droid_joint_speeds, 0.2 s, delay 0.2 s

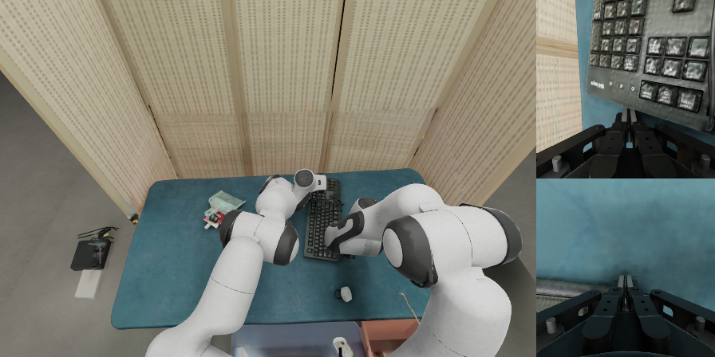R joints 9 18 -1 -145 12 163 43, 449 -191 30, 0 6 -100, -100 3 1, 1. L joints -22 64 2 -74 17 171 8, 794 -60 26, 55 -13 -83, -83 -2 -55, 1. Camera -76 73 1077, 66 4 -75, 3 -100 -3

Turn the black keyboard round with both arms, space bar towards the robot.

[0.01, 0.00, 0.00, 0.01, 0.00, 0.00, 0.03, 1.00, 0.00, 0.01, 0.00, 0.02, 0.00, -0.01, 0.00, 1.00]
